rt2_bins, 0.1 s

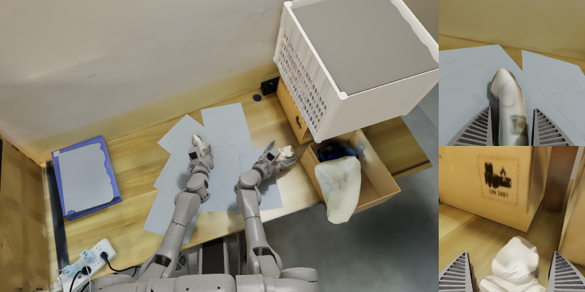R 627 -340 22, 63 -61 -48, -70 -72 0, 119. L 644 38 29, 78 -2 -62, 18 -95 26, 59. Camera -8 -46 1428, 43 0 -90, -3 -100 -2

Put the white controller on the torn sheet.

0 128 128 128 128 128 128 0 128 128 128 128 128 128 127
